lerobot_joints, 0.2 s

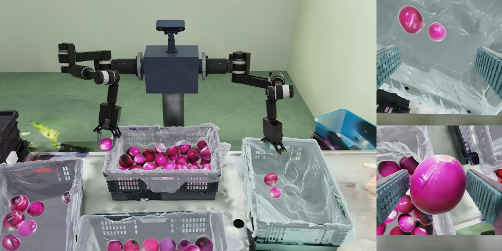R joints 17 54 -82 85 102 55, 534 -316 314, 21 -21 -96, -22 -96 16, 67. L joints -13 45 -57 98 -101 54, 597 511 280, 7 17 -98, 90 42 14, 83. Torso joints 297. Base. Camera 1846 86 1321, -83 0 -56, 0 100 0
{"right_j1.pos": 17.2, "right_j2.pos": 53.7, "right_j3.pos": -82.0, "right_j4.pos": 85.2, "right_j5.pos": 101.9, "right_j6.pos": 55.2, "right_grip.pos": 79, "left_j1.pos": -13.2, "left_j2.pos": 45.2, "left_j3.pos": -56.9, "left_j4.pos": 97.7, "left_j5.pos": -100.7, "left_j6.pos": 54.5, "left_grip.pos": 99, "t1.pos": 297.0, "forward.pos": 0.0, "left.pos": 0.0, "turn_left.pos": 0.0}

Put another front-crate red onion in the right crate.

{"right_j1.pos": 16.4, "right_j2.pos": 47.0, "right_j3.pos": -82.3, "right_j4.pos": 82.5, "right_j5.pos": 98.1, "right_j6.pos": 44.4, "right_grip.pos": 62, "left_j1.pos": -13.2, "left_j2.pos": 46.0, "left_j3.pos": -61.3, "left_j4.pos": 97.1, "left_j5.pos": -102.4, "left_j6.pos": 52.5, "left_grip.pos": 100, "t1.pos": 297.0, "forward.pos": 0.0, "left.pos": 0.0, "turn_left.pos": 0.0}
